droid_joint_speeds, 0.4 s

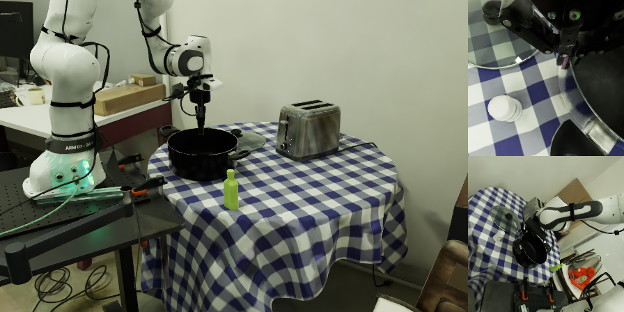R joints 12 18 4 -138 -5 156 45, 470 142 103, -2 0 -100, -42 -91 0, 4. Camera -207 -1185 609, 49 79 -38, 85 -53 0

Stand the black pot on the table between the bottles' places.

[-0.02, 0.00, 0.02, 0.00, -0.01, -0.01, 0.01, 1.00]
